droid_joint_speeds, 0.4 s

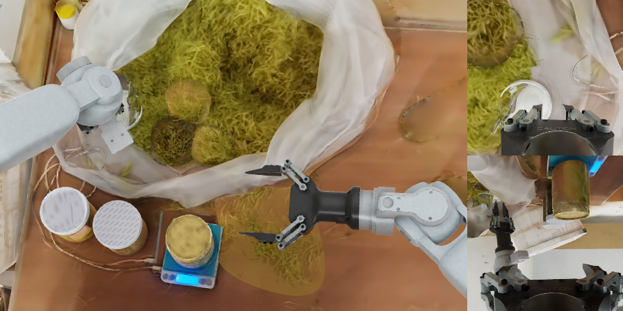R joints -149 -18 102 114 -107 -9 44, 364 -19 233, 0 98 -21, -100 0 0, 101. L joints 123 55 -67 -89 -6 -2 52, 552 284 30, 19 16 -97, -64 77 0, 31. Camera 133 -27 1250, 29 3 -96, 10 -100 0

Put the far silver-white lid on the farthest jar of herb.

[0.00, 0.00, 0.00, 0.00, 0.00, 0.00, 0.00, 0.00, 0.05, 0.01, 0.01, 0.03, 0.02, 0.00, -0.04, 0.70]
